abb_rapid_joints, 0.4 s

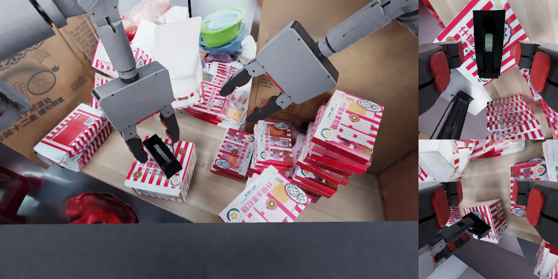R joints 28 71 120 74 -5 33 27, 632 -98 313, 28 50 -82, -41 -71 -57, 106. L joints -11 88 -1 -53 82 -97 89, 516 183 226, 0 0 -100, 60 -80 0, 106. Torso joints 582. Base. Head 0 54. Camera 137 0 801, 58 1 -82, -1 -100 -1
T_ROB_R: MoveAbsJ [28.5,71.2,119.6,74.5,-4.5,33.0,27.1], vmax, fine, tool0;
T_ROB_R: g_MoveTo 106.0;
T_ROB_L: MoveAbsJ [-10.7,88.0,-0.6,-52.7,82.1,-97.3,88.9], vmax, fine, tool0;
T_ROB_L: g_MoveTo 106.0;
Set_torso [581.7];
Set_base [0.0,0.0,0.0];
Set_head [0.0,54.4];

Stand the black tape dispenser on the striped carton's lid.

T_ROB_L: MoveAbsJ [-13.1,88.7,-1.3,-50.7,80.8,-99.6,89.8], vmax, fine, tool0;
T_ROB_L: g_MoveTo 105.9;
Set_head [0.0,54.3];
